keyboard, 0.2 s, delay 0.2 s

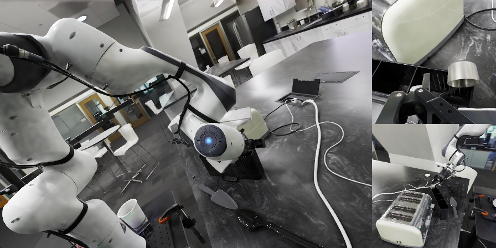R 50 373 603, 25 60 76, 90 15 -41, 80. Camera 512, -16 30 94, 88 48 0

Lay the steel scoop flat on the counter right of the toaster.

-
